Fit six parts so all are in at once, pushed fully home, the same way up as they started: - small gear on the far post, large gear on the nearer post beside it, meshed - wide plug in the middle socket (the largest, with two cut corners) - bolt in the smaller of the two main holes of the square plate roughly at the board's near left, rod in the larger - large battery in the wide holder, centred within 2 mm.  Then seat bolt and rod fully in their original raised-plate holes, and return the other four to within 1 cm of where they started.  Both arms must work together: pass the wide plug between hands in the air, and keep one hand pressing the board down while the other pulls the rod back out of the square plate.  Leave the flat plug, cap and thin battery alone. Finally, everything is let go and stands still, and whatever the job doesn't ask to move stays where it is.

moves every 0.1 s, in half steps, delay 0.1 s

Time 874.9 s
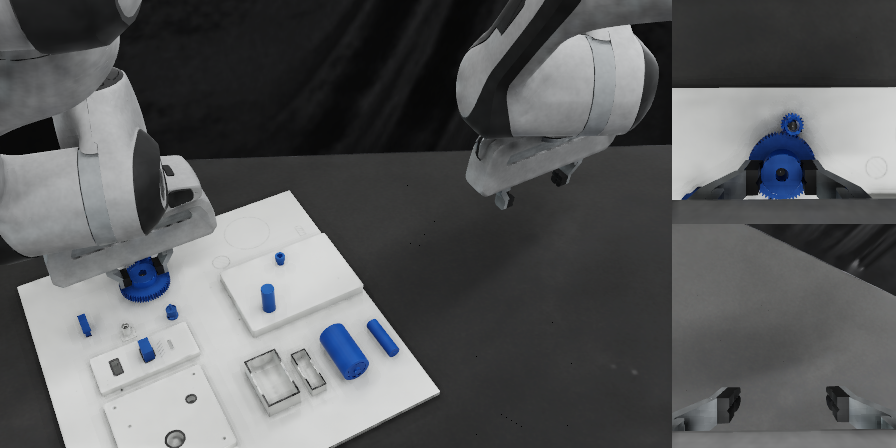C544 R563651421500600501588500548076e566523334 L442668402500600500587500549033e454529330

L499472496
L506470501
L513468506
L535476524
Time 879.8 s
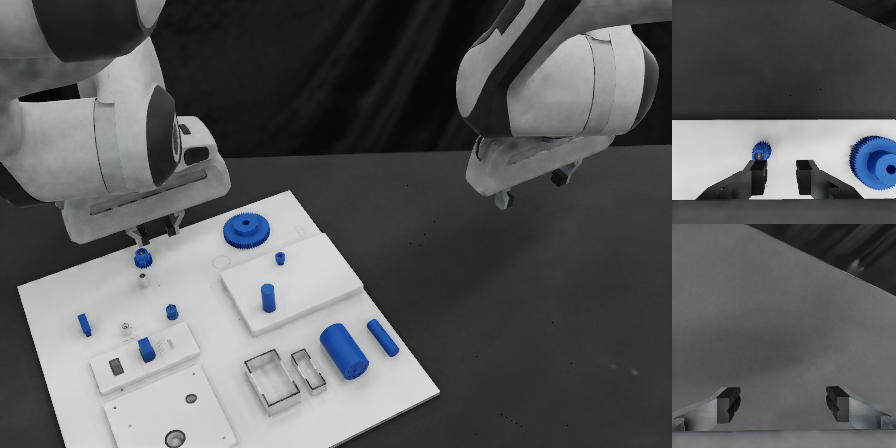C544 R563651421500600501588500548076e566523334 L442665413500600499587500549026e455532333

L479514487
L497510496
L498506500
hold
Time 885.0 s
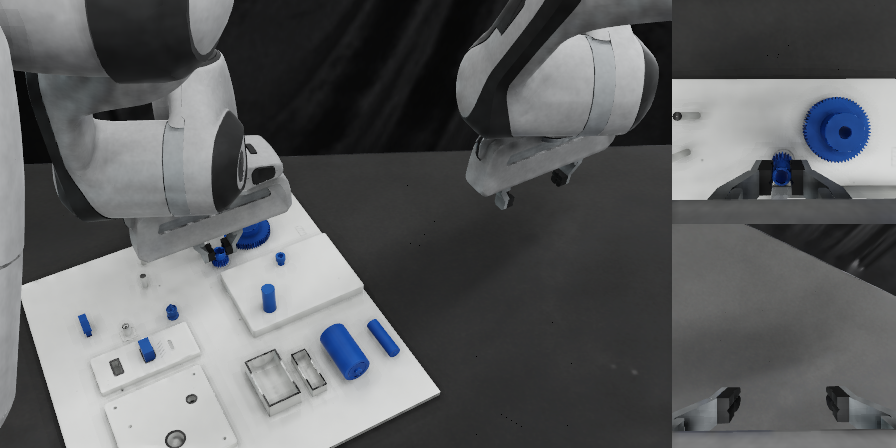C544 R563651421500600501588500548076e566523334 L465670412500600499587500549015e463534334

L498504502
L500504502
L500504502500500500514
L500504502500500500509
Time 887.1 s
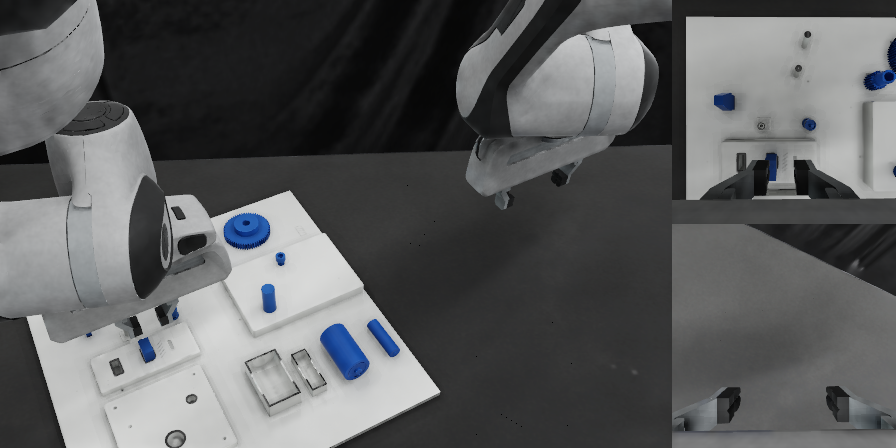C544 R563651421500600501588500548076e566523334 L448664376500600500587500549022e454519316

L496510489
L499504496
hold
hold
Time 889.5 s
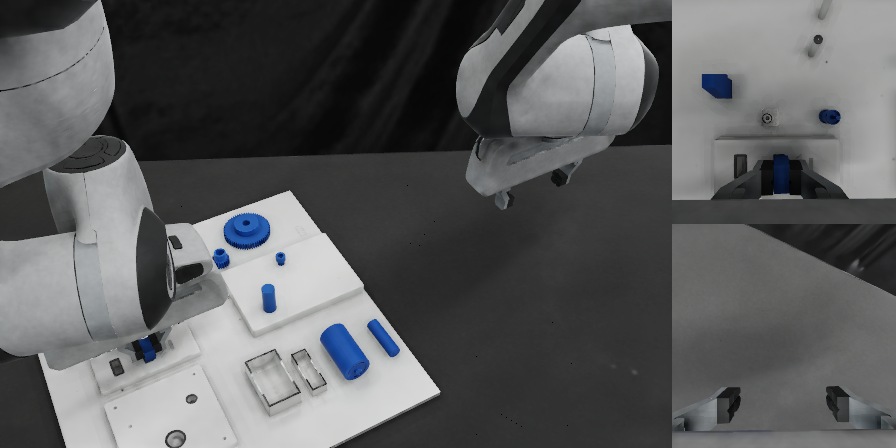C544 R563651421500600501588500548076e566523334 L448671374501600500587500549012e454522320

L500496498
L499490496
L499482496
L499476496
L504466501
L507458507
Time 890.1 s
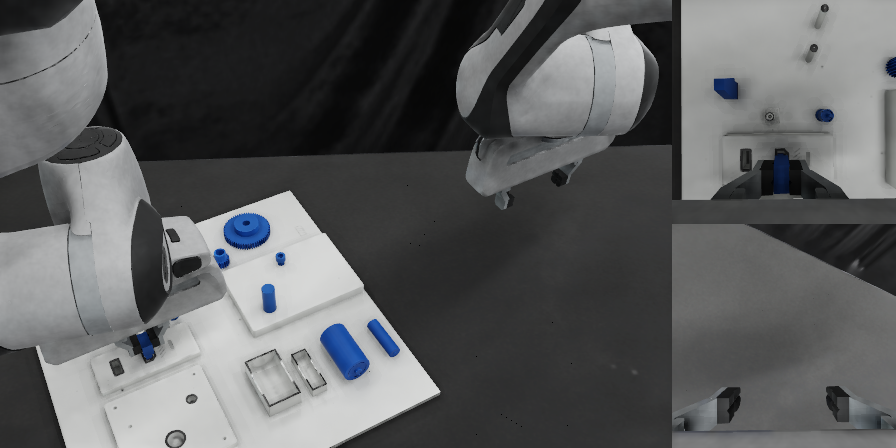C544 R563651421500600501588500548076e566523334 L448666374501600500587499549012e454520317

L526462532
L542472553
L564490582
L572500593
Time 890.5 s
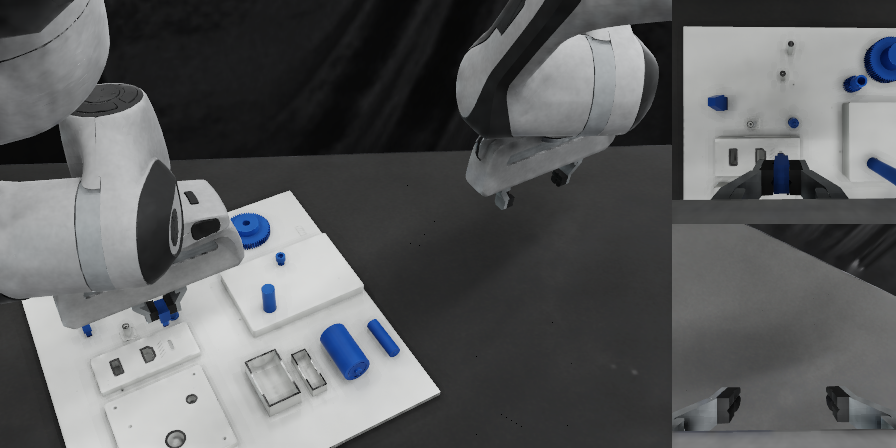C544 R563651421500600501588500548076e566523334 L457659384501600501587499549012e457519315

L575504598498498502500
L575502598
L575500600
L573502600498496500500
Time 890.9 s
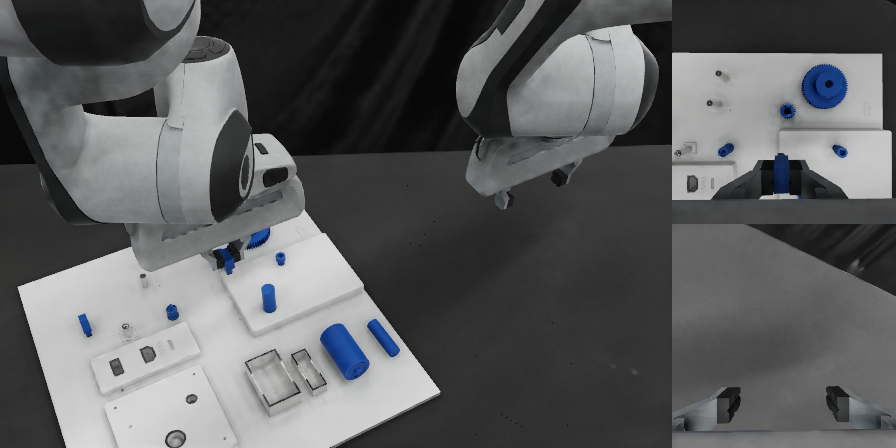C544 R563651421500600501588500548076e566523334 L473660405501600500587499549012e465526324

L571504597
L570502593
L554516573
L541530558
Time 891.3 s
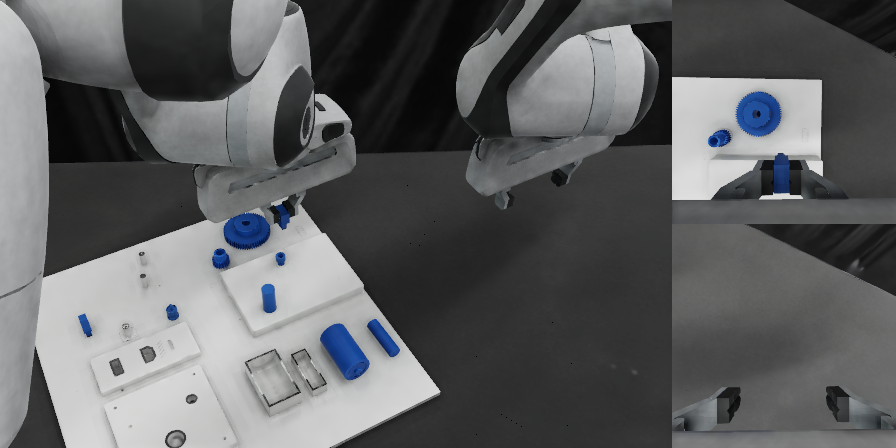C544 R563651421500600501588500548076e566523334 L488660423501600500586499550012e471535332

L518540529
L508534513
L498516502
L496504503
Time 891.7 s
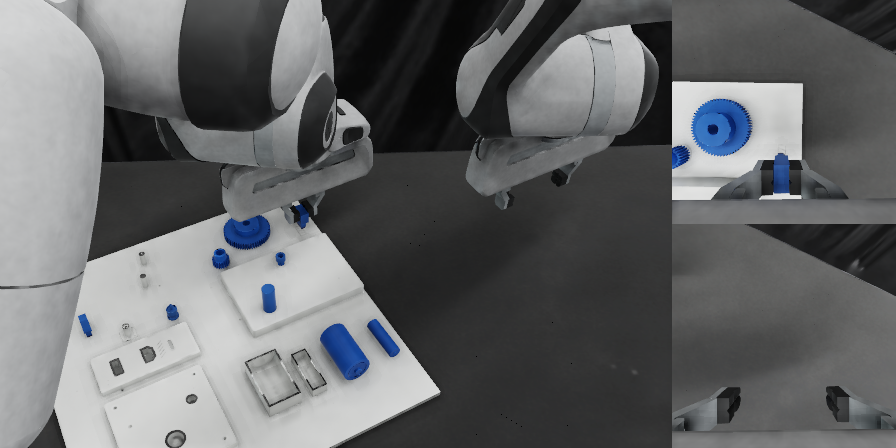C544 R563651421500600501588500548076e566523334 L490667426500600499586500551012e473542337

hold
hold
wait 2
L500506500
L500512500
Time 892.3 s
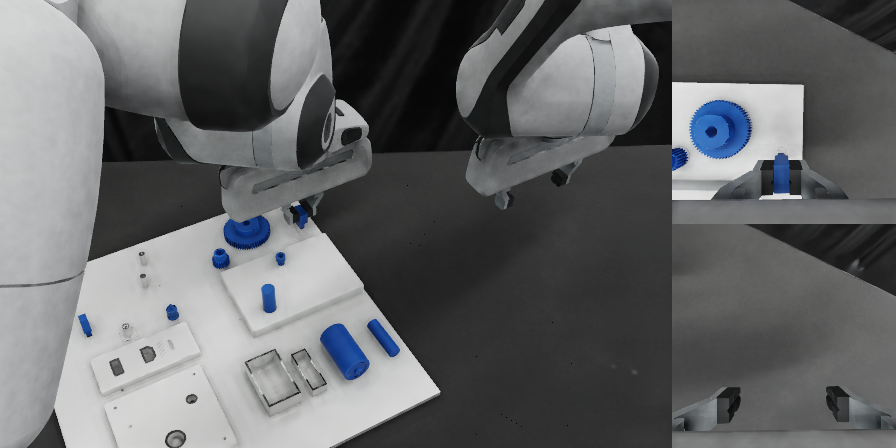C544 R563651421500600501588500548076e566523334 L490667427500600499586500551012e473542338

L500514500
L500512502
L500506502
L500506502
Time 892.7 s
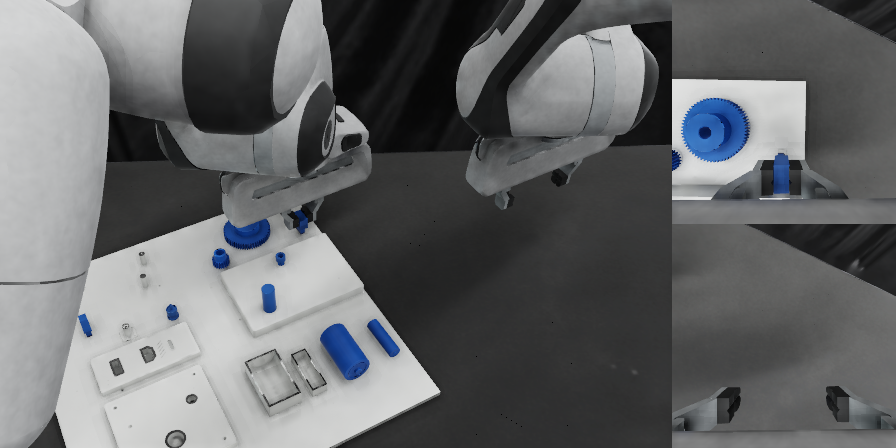C544 R563651421500600501588500548076e566523334 L490669426500600499586500551012e473543338

L500506502
L500506502
L500502502502500500514
L500502502502500500509
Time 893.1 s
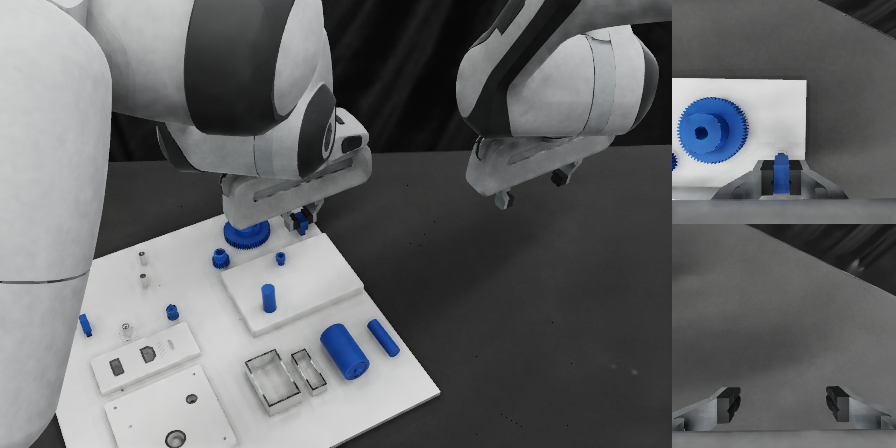C544 R563651421500600501588500548076e566523334 L490670427500600500586500551015e474544339

L500502500500500500506
hold
hold
hold
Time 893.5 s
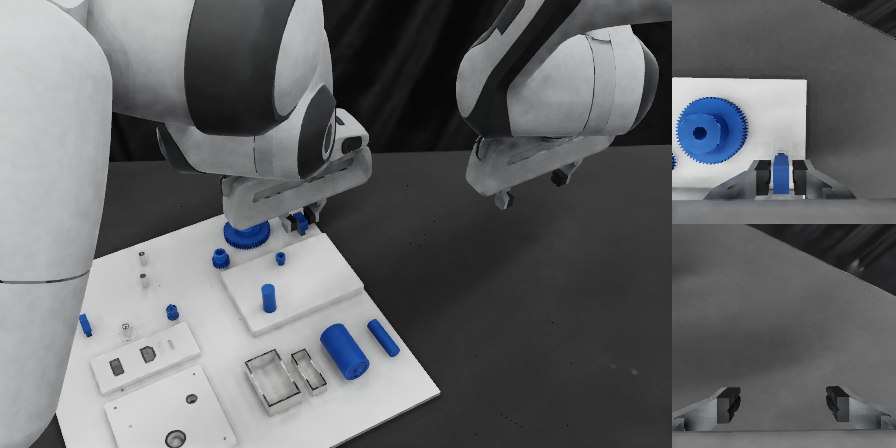C544 R563651421500600501588500548076e566523334 L490670427500600500586500551019e473543338

hold
L500486500
L500472500
L495450485500500500540
L492440467500500500540
L486434433500502502540
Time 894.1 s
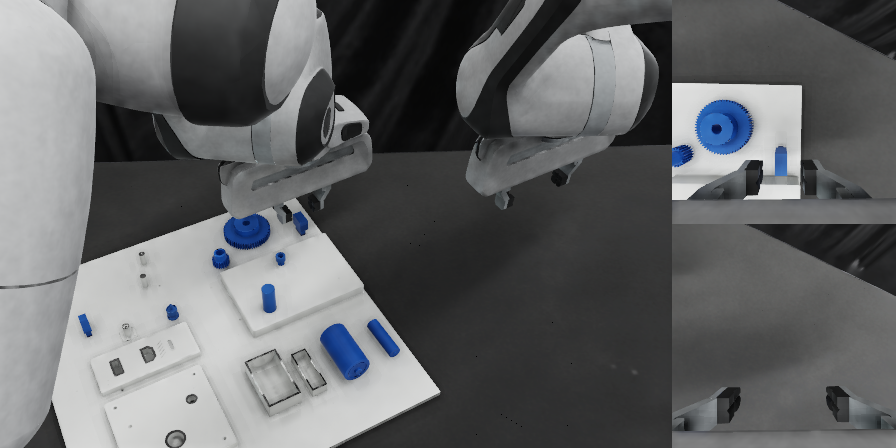C544 R563651421500600501588500548076e566523334 L490662424501600500586499551055e472537333

L484434413500502502523
L482434402500502502512
L482434404
L483446420
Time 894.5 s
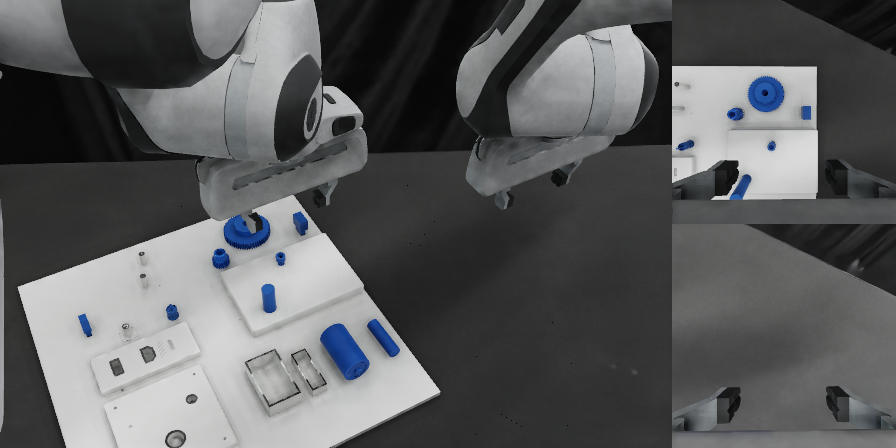C544 R563651421500600501588500548076e566523334 L487648407501600499587500549076e467524319

L487454431
L489470453
L494478465
L497490482
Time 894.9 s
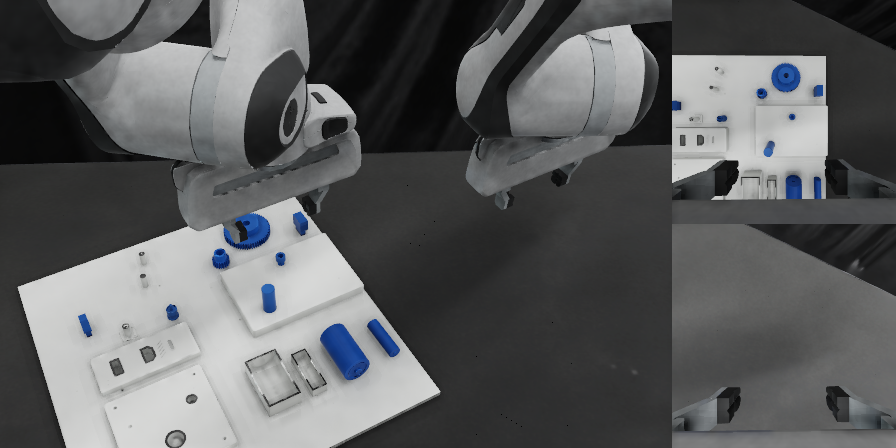C544 R563651421500600501588500548076e566523334 L485641397501600500587500549076e462517309

L499498492
hold
hold
hold
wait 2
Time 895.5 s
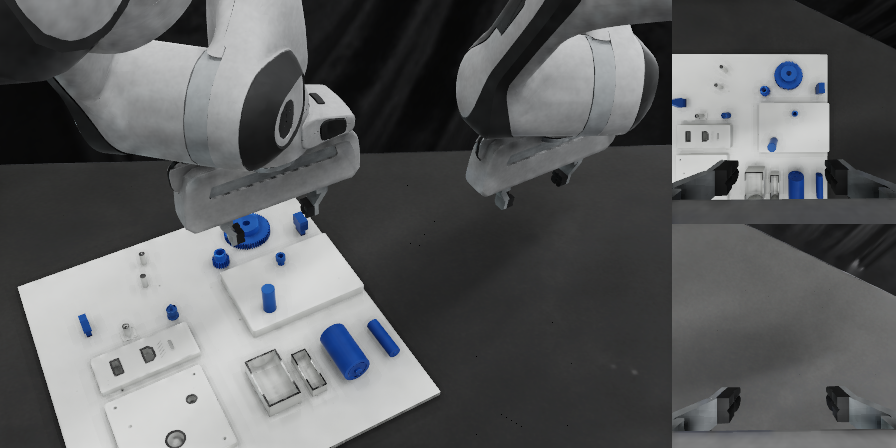C544 R563651421500600501588500548076e566523334 L485641395500600500587500549076e461516307

hold
hold
hold
hold
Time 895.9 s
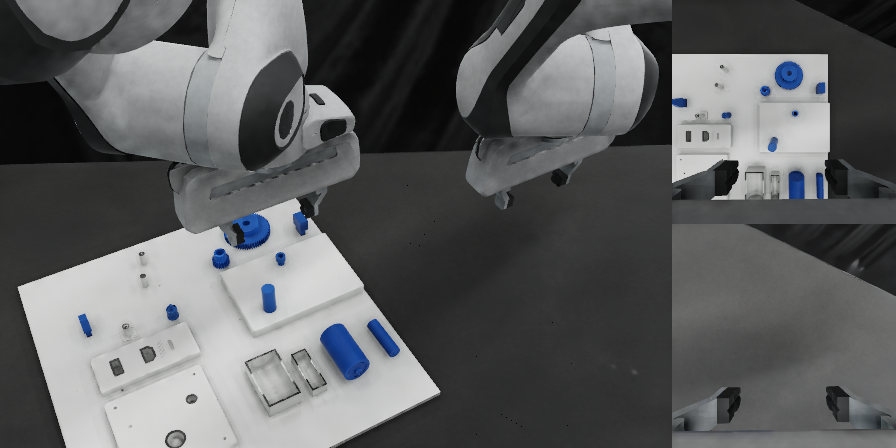C544 R563651421500600501588500548076e566523334 L485641395500600500587500549076e461516307

hold
hold
hold
hold
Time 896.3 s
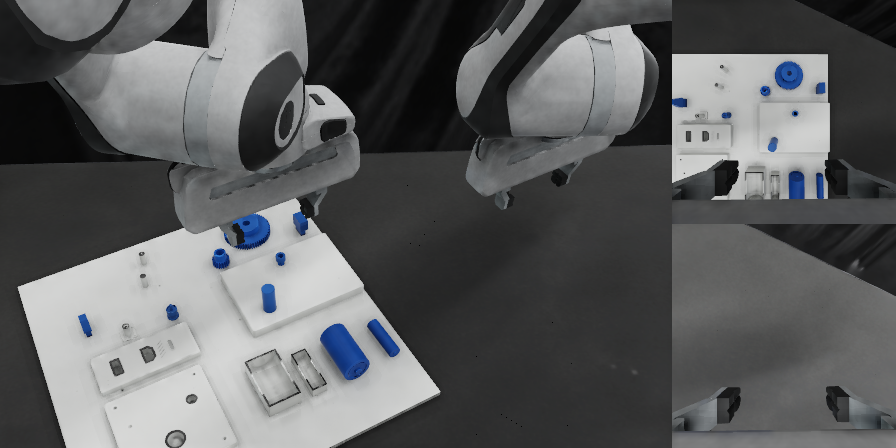C544 R563651421500600501588500548076e566523334 L485641395500600500587500549076e461516307

hold
hold
hold
hold
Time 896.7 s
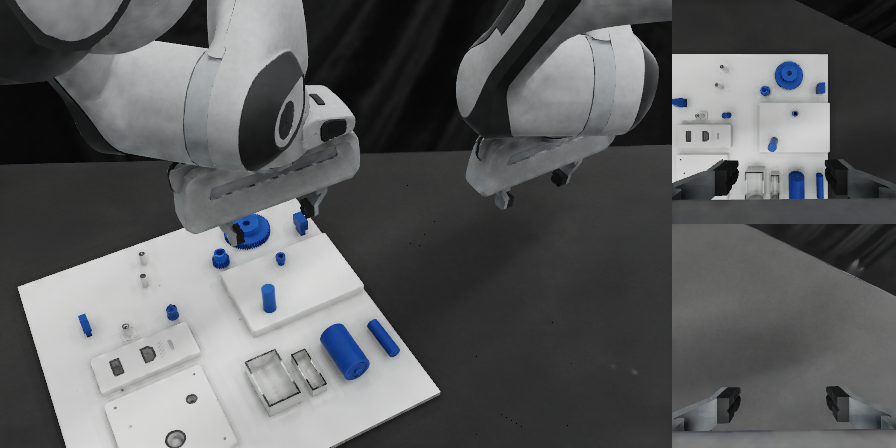C544 R563651421500600501588500548076e566523334 L485641395500600500587500549076e461516307

done
